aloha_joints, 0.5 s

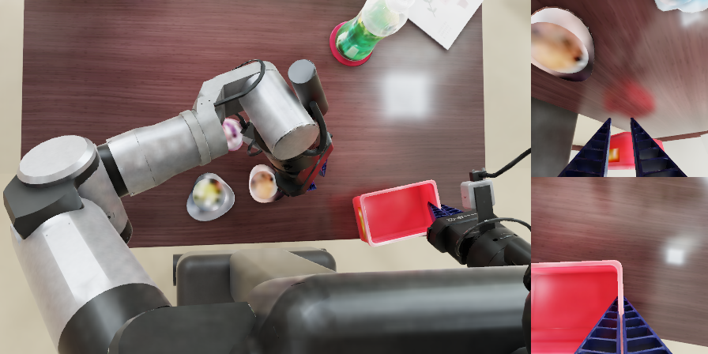R joints 51 -40 16 -145 -4 47 -71, 135 -247 75, 51 10 -85, 18 -98 -1, 5. L joints -39 32 -59 -100 68 69 -26, 186 -35 48, -26 -42 -87, 83 -56 2, 27. Camera 143 212 865, 6 -18 -98, -2 -98 18
[-0.672, 0.559, -1.030, -1.751, 1.184, 1.206, -0.462, 0.26, 0.885, -0.690, 0.284, -2.533, -0.074, 0.816, -1.246, 0.04]

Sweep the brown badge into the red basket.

[-0.614, 0.545, -1.024, -1.726, 1.152, 1.164, -0.479, 0.26, 0.959, -0.684, 0.262, -2.509, -0.056, 0.732, -1.236, 0.00]
